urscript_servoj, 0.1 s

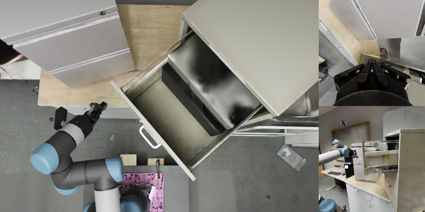R joints -174 -113 105 -125 -118 297, 440 68 517, 65 -39 -65, 56 -34 76, 1. Camera 290 -143 1414, 17 0 -99, 0 -100 0
servoj([-3.0288, -1.9674, 1.8357, -2.1830, -2.0550, 5.1750])
rq_move(251)

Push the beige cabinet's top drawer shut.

servoj([-3.1233, -1.9973, 1.6852, -1.9252, -2.1850, 5.3461])
rq_move(255)
